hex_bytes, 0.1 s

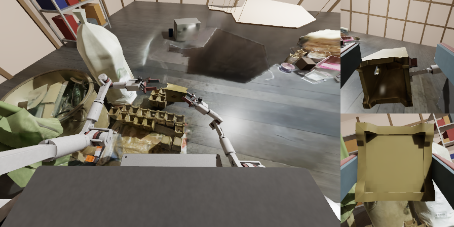R 84 527 503, -83 -45 33, 22 28 93, 70. L -76 458 522, 99 -10 -9, -10 -17 -98, 78. Base. Camera 1046, 0 83 56, 100 0 0

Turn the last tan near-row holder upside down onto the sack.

7437D183A7D46FD7CFA2D8BE7C978E82D7FB888000800800800
